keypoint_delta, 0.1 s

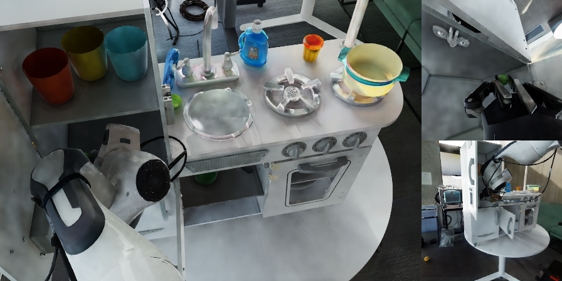R -292 794 526, -58 62 53, -69 -3 -72, 33. Camera 1200, 0 81 59, 100 1 0

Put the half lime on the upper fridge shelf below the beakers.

R493516512479497480524499527
